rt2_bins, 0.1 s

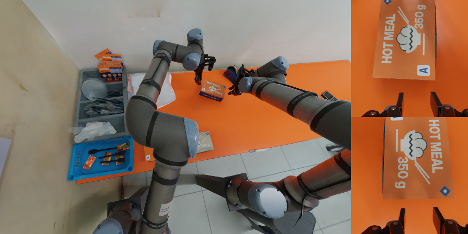R 605 -439 88, 17 30 -94, 87 -49 0, 41. L 695 -232 110, -15 -31 -94, -90 44 0, 40. Camera 190 88 777, 37 -15 -92, -18 -98 9

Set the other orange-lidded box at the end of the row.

0 128 128 128 128 128 128 137 129 126 126 128 127 126 137
